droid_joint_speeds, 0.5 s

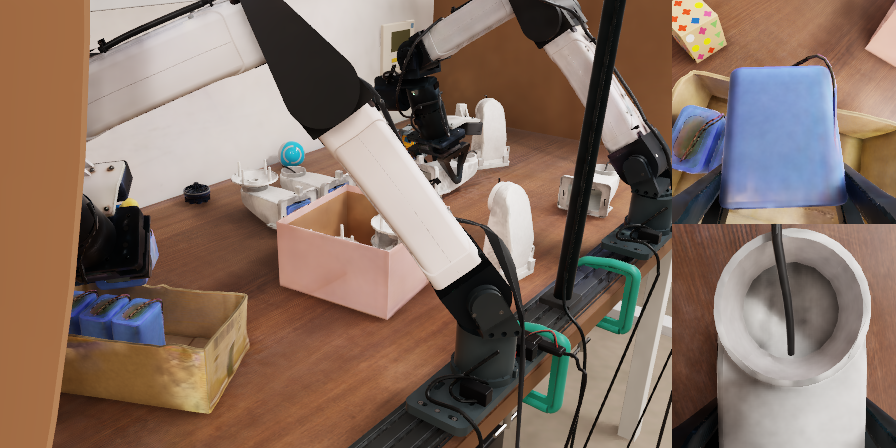R joints 3 130 98 -67 17 108, 391 -281 39, -13 -29 -95, -97 26 5, 63. L joints 49 126 105 -81 43 100, 333 463 138, 43 -56 -71, -73 -68 10, 57. Camera -289 807 480, 61 -69 -40, -75 -66 -1

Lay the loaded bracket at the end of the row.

[0.08, -0.20, 0.01, -0.04, -0.17, -0.07, 0.77, -0.06, -0.14, -0.13, -0.05, 0.06, -0.42, 0.84]
